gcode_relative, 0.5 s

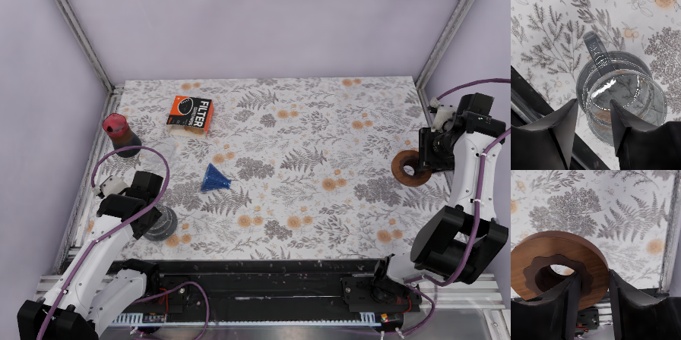R 273 -418 189, 40 -3 -92, -8 -100 0, 31. L 165 330 89, 36 43 -83, 79 -61 3, 36. Camera -181 9 953, 51 2 -86, 0 -100 -2

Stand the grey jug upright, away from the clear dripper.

T1 G91 G1 X0.0 Y0.0 Z0.0 A0.0 B0.0 C0.0 S0.0
T2 G91 G1 X0.7 Y-0.2 Z-2.5 A-0.1 B0.1 C0.1 S35.3
